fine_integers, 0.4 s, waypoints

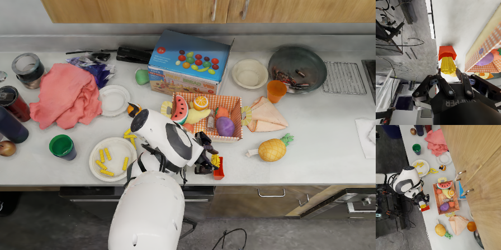R 507 -130 139, 0 -61 -79, 100 1 0, 51. Camera 157 -56 1073, 46 2 -89, 4 -100 0
50663,-12990,13914,18280,18526,-6321,5116

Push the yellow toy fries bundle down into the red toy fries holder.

51105,-14312,13934,17518,17850,-7077,1132
